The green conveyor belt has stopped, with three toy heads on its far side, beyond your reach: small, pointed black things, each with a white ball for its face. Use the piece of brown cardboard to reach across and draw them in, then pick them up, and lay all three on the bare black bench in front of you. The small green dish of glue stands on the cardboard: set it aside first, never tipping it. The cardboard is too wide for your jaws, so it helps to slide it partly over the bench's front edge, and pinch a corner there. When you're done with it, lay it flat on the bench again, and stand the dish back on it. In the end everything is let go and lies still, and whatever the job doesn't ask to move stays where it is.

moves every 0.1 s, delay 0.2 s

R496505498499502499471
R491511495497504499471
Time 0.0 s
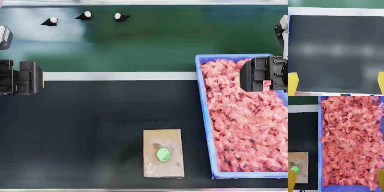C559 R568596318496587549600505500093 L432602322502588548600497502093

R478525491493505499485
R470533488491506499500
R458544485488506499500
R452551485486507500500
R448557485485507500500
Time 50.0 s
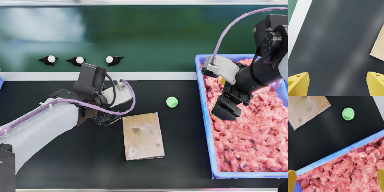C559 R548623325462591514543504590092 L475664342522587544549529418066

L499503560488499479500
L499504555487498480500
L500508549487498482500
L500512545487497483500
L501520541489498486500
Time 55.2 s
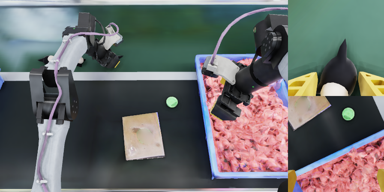C559 R548623325462591514543504590092 L474682402544584533565496424045

L498493499500500500507
L498487500502500500500
L499473502504500500500
L499459503507500500500
L499446505509500499500
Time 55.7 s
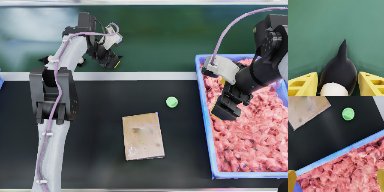C559 R548623325462591514543504590092 L474682402544584533565496424045

L500434507512500499500
L500433509512500499500
L501439507511500499500
L500453505508500499500
L501463503507500499500
L501465503506500498500
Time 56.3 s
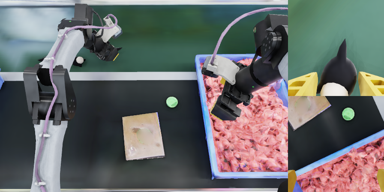C559 R548623325462591514543504590092 L473671404543582538565501424045

L501465504507500498500
L501465504507501498500
L501465504507501498500
L501468503506501499500
L502477502504501499500
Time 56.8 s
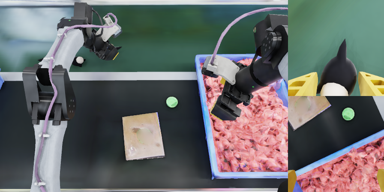C559 R548623325462591514543504590092 L473669404543581539565502424045

L502489501
hold
L501503499
L501504499
L502504499
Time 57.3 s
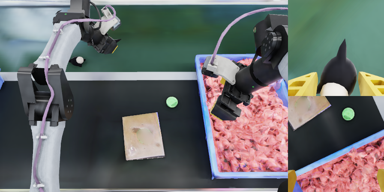C559 R548623325462591514543504590092 L473661405543579543565506424045

L502504500
L501504500
L500505500
L500508499
L500508499
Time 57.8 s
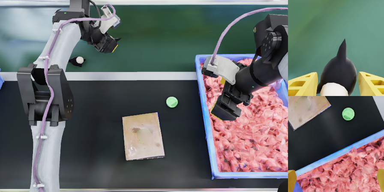C559 R548623325462591514543504590092 L474660405544579543565506424045

L500508499
L500498501502498499500
L500487503506497499500
L499475502509494498500
L498450505515491497500
L497438502517487496500
L497441497517484496500
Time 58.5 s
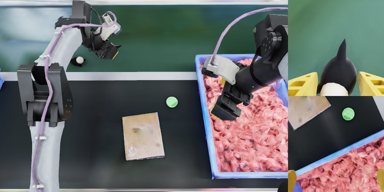C559 R548623325462591514543504590092 L474666402544580540566502424045

L496455487514481496500
L497469480511479496500
L495475474509476495500
L494472471510473494500
L491469465510469493500
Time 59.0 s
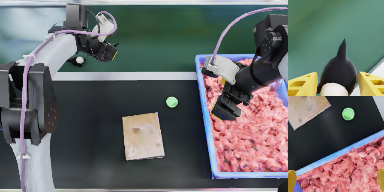C559 R548623325462591514543504590092 L473656392540576552576504436045

L490466460511466492500
L491485452506467494500
L492506446501468495500
L493534452494474499500
L494553458489480502500
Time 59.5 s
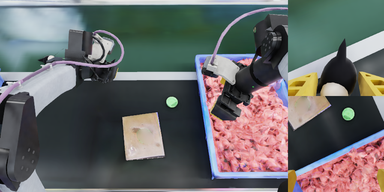C559 R548623325462591514543504590092 L472656370527576560592499460045

L493542478493485503500
L492531491496489503500
L492520501499491503500
L492513503501493503500
L493508503502494503500
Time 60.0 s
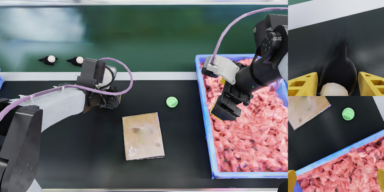C559 R548623325462591514543504590092 L472672354518584550596494474045

L494505504503495502500
L494505503502495502519
L494505502502495502519
L494506502502495502511
L494505502502495502500
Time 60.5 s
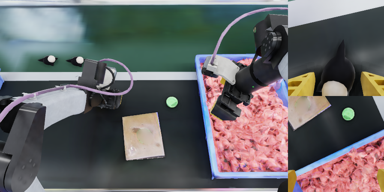C559 R548623325462591514543504590092 L472674354518585550597494475057

L494505501501495502500
L496502501501497502500
L497490497
L497480491499499501500
L494467487498498501500
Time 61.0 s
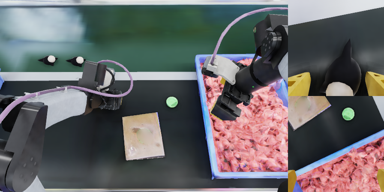C559 R548623325462591514543504590092 L470675355514584552598496479063

L491453485498496501500
L485451498500489501500
L480456512501482501500
L470474525500473502509
L462490531498467503509
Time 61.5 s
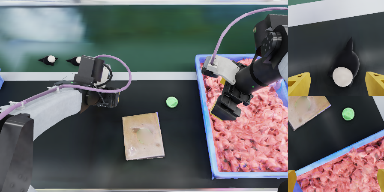C559 R548623325462591514543504590092 L468666353510585552599497485063

L453505537496461503505
L448512537495458504500
L448508537496457504500
L451502538498458504500
L456502536498462503500
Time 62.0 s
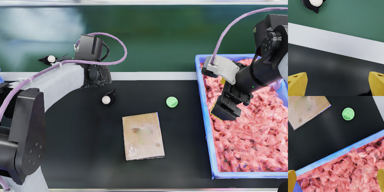C559 R548623325462591514543504590092 L454665370486584552597500526071

L459506531497466502500
L466513526495473501500
L472518523494479501500
L479518519494486500500
L485515516495491499500
